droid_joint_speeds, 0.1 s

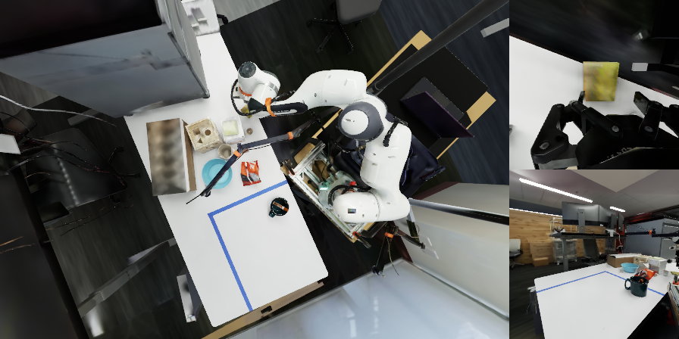R joints 49 -62 -132 -89 -51 124 -67, 680 -39 67, -3 1 -100, -100 0 3, 88. Camera 377 223 1081, 3 -2 -100, -70 -71 0

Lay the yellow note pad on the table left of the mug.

[-0.02, -0.02, 0.02, 0.02, 0.04, -0.02, -0.03, 0.00]
